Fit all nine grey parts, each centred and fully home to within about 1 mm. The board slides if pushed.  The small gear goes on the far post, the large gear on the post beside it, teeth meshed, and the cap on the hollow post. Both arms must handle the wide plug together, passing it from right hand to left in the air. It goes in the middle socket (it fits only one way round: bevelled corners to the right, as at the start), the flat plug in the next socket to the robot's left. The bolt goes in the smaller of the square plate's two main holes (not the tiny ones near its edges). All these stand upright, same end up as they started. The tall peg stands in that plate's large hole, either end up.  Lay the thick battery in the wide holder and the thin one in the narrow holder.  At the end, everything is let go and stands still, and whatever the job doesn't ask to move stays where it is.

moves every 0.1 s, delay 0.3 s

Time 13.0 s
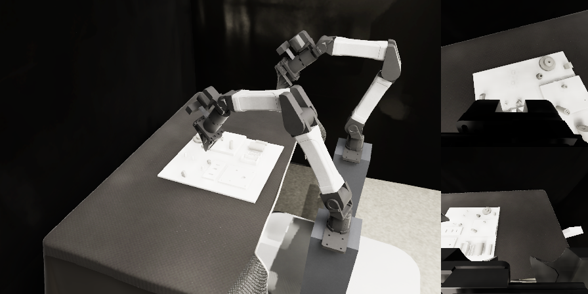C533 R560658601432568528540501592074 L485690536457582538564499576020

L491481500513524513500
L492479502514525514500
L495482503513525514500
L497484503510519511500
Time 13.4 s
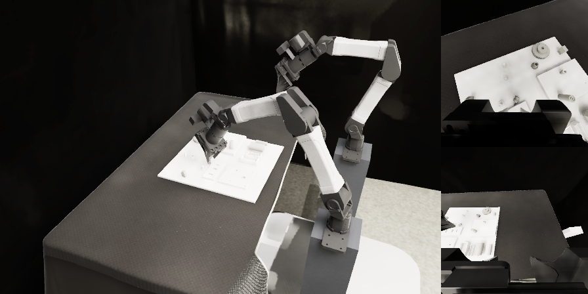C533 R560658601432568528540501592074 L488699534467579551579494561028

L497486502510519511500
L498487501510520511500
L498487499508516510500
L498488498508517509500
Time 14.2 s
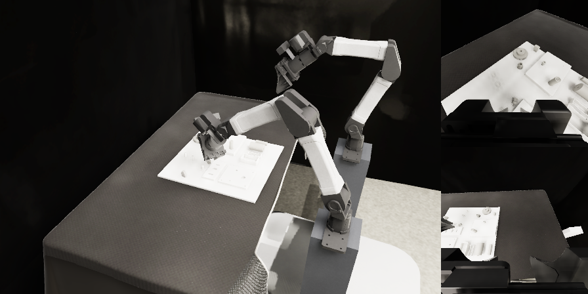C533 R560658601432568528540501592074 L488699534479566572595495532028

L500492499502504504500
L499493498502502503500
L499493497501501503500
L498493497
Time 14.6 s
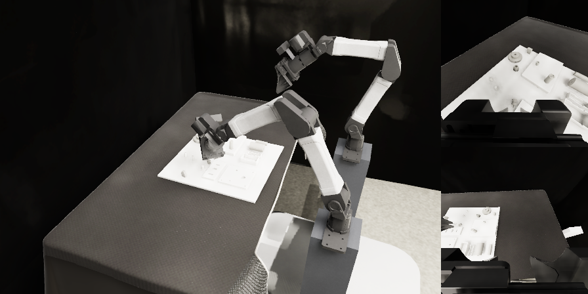C533 R560658601432568528540501592074 L488698535484562577597498523028

L498492497
L497491498
L498494499
L499498500
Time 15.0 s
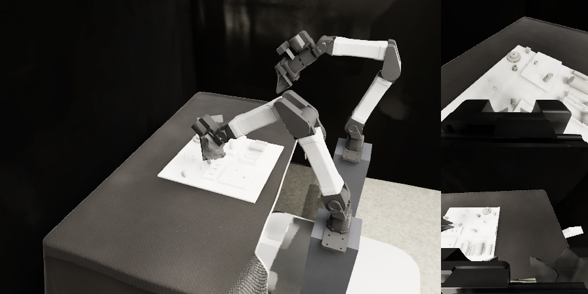C533 R560658601432568528540501592074 L488699534484561577598499521028

hold
L501503500
L501503500
L501502500
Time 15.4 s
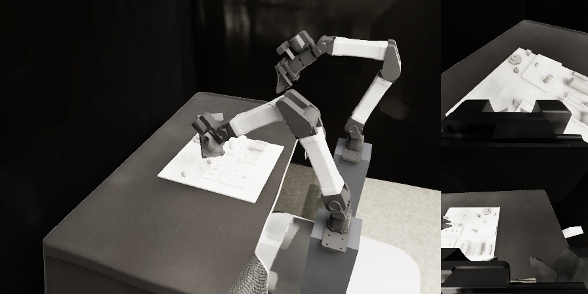C533 R560658601432568528540501592074 L487696534483560578598501521028

L501502500
L501503500
L501502500
L501502500
L501502500
L501502500
L501502500
L501502500
L501502500
hold
L499507505500502499495
L498512510500503499495
L497512510500503499500
L495514512500504499500
L495511514500504500500
L495507516501505501500
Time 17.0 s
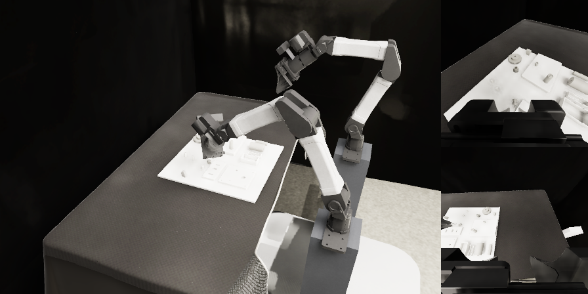C533 R560658601432568528540501592074 L487698534483560578598500521021

L497505513501505501500
L498506511501504501500
L497507509
L496508508
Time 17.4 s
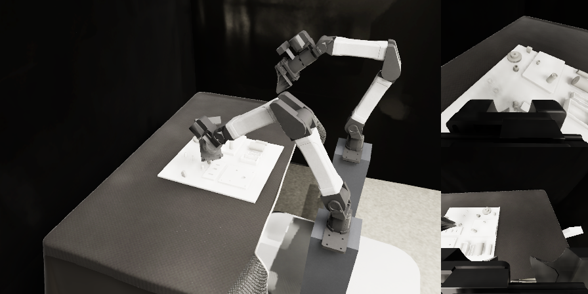C533 R560658601432568528540501592074 L486701537486561578598499519022

L495508508
L493506508
L491504508501502502500
L491502508501502503500
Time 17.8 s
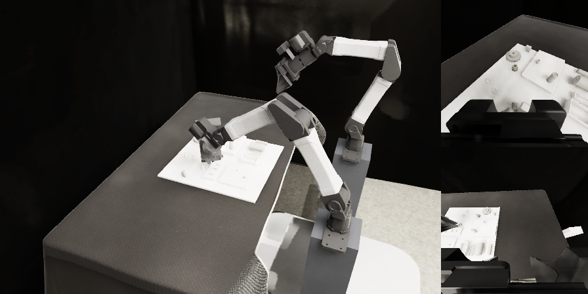C533 R560658601432568528540501592074 L487704537487562578598498518022

L493502507501502502500
L495502506
L495502506
L495501506
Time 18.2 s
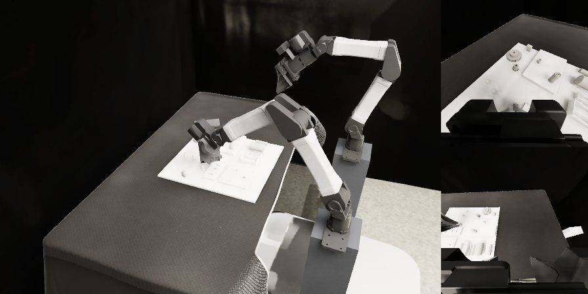C533 R560658601432568528540501592074 L486704538487561578598498518022

L495501506
L497501505
L499501504
L500500503
L499499502
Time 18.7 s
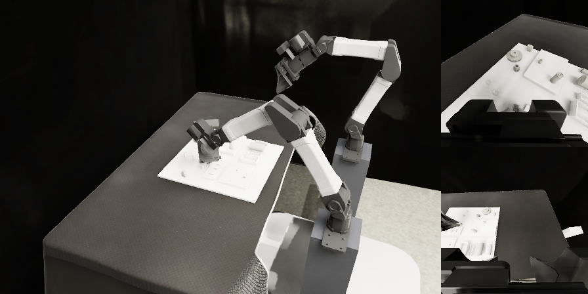C533 R560658601432568528540501592074 L484705538487561578599499517022

hold
hold
hold
hold
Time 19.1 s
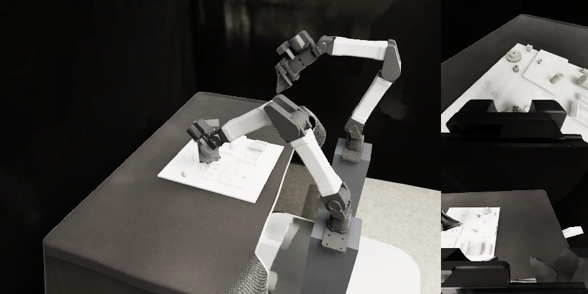C533 R560658601432568528540501592074 L485705539488561578599499516022

hold
L500501499500500500484
L500500499500500500484
L500500499500500500493
L500501499500500500495
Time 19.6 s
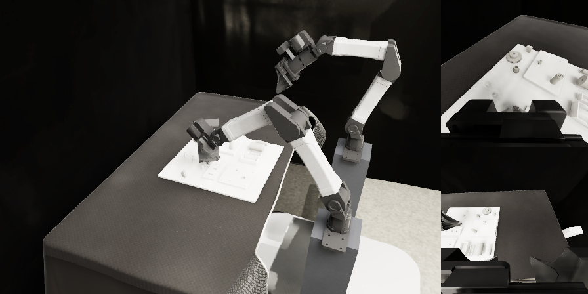C533 R560658601432568528540501592074 L484705539488561579599499516017

L500501499500500500495
L500501499500500500495
hold
hold
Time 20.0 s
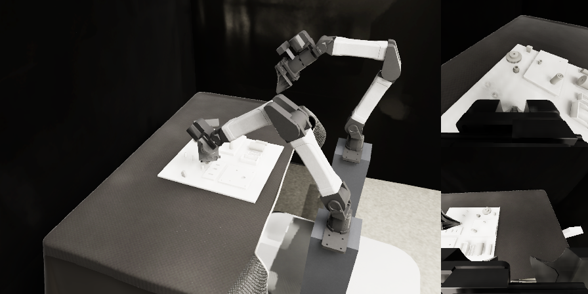C533 R560658601432568528540501592074 L484705539488560579599500516011

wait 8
L501491500
L501481500
L503470497
L504460495
L507458492496501501490
L510457491493502502490
L511463488486504503490
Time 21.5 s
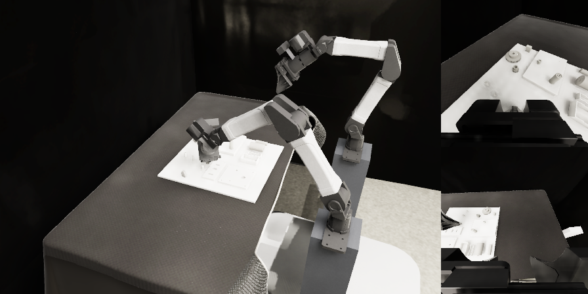C533 R560658601432568528540501592074 L485704539489562578599497516011

L512472484480504503490
L518482479475505502490
L524490475472506501490
L527497469469506500490
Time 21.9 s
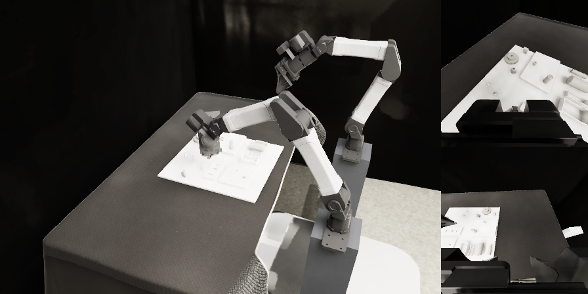C533 R560658601432568528540501592074 L486696537491568573599500512011

L527499465468505500490
L525499464468505500490
L525500464469505500490
L524500464469505500490
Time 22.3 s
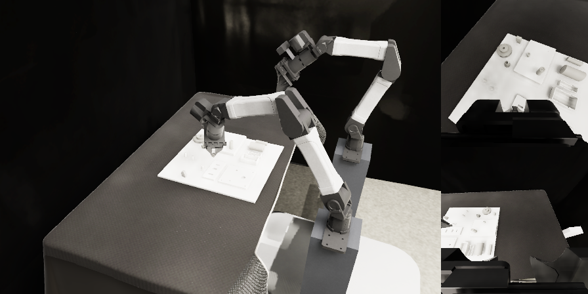C533 R560658601432568528540501592074 L492693534494581558600504505011

L523501464468506500490
L522500465468506500490
L521499465469506501490
L521497465469506501490
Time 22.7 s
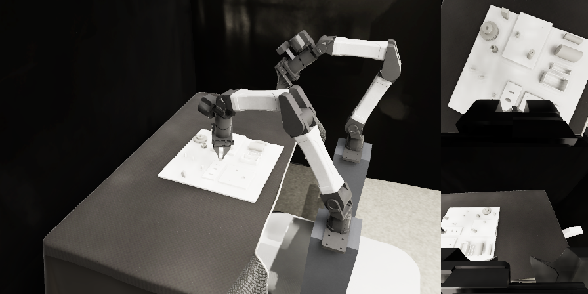C533 R560658601432568528540501592074 L500694526497595531600504497011

L519496465469506501490
L516496468469506501490
L513496472469506501490
L510495476473505502490
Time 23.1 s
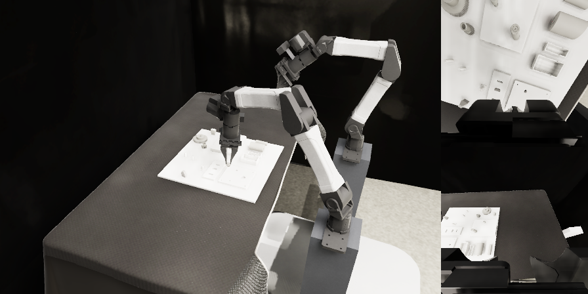C533 R560658601432568528540501592074 L507695519498600504599502488011

L508494478477504503490
L508496480482502503490
L506499482486500503490
L507503483489499503490
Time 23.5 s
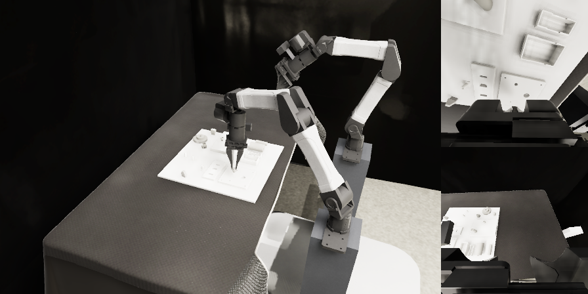C533 R560658601432568528540501592074 L510696514499598482598498482011

L505502487492499502490
L502501492494499503490
L499500497496499504490
L499503498495499504490
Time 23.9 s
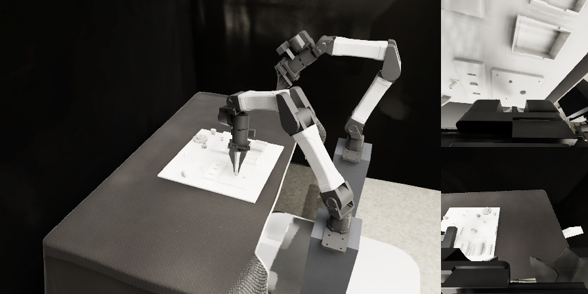C533 R560658601432568528540501592074 L513698509498595469598496480011

L500506498495499503490
L500507498494499503490
L500504497495499503490
L500501497496499503490
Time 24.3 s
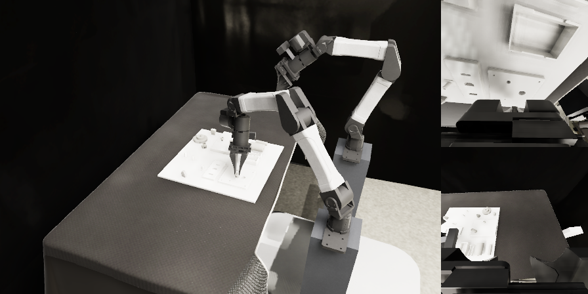C533 R560658601432568528540501592074 L513699509496595468598497480011

L500498497498499503490
L500497497498499502490
L500497497498499502490
L499496498498499502490
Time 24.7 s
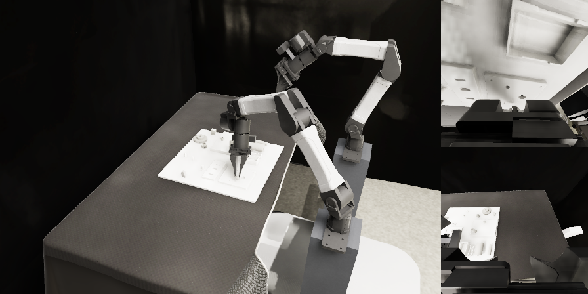C533 R560658601432568528540501592074 L513701509496594465598497480011

L500496498
L500496499
L500497499
L500497499
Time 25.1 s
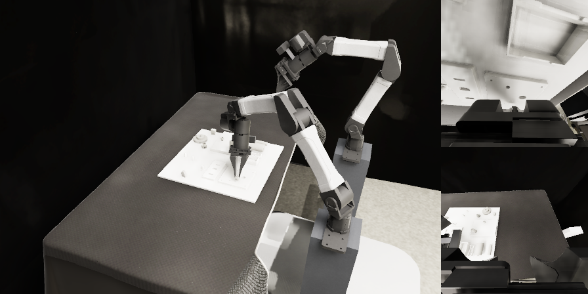C533 R560658601432568528540501592074 L513701509495593464598498480011

L500498500
hold
hold
L499499502
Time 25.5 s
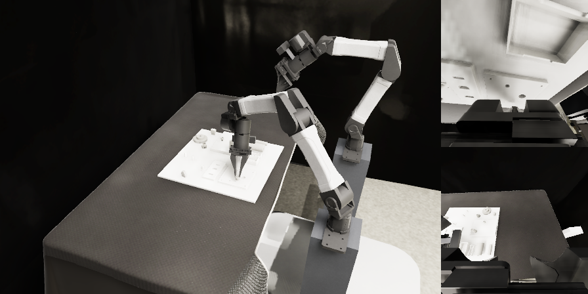C533 R560658601432568528540501592074 L513701508495593463598498481011

L499499502
hold
hold
hold
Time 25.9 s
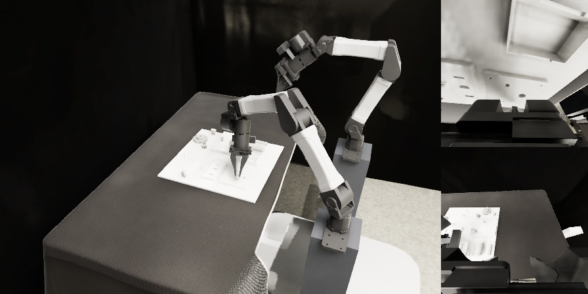C533 R560658601432568528540501592074 L513700509495593463598498481011

hold
L501502500499500500490
L502504500498500501490
L502505500497500501490
L501507500496500501490
L500508499496500501490
L499508498496500501490
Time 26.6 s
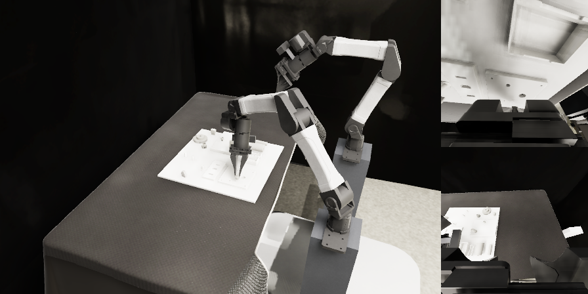C533 R560658601432568528540501592074 L513700509494593463598499481011

L499505498
L499504499
L499505499
L499506499
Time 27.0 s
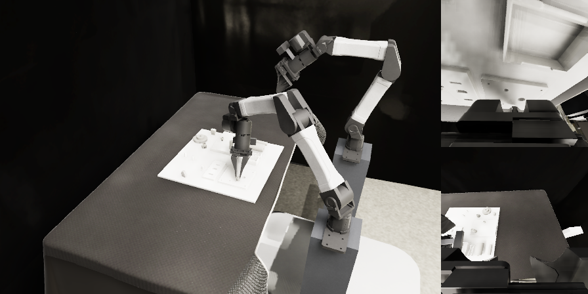C533 R560658601432568528540501592074 L513702509493591460598499480011

L499507499
L499507499
L500507499
L500506499
L500506498
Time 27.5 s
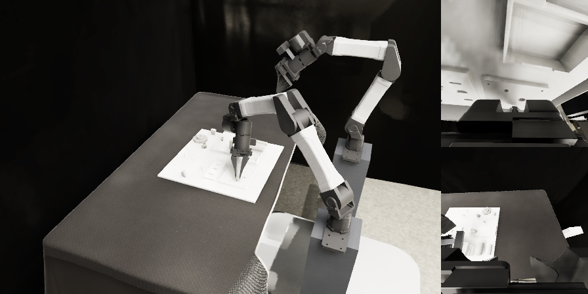C533 R560658601432568528540501592074 L513702509493591460598499480011

L500506498
L500506498
L500506498
L501504498
L501503499
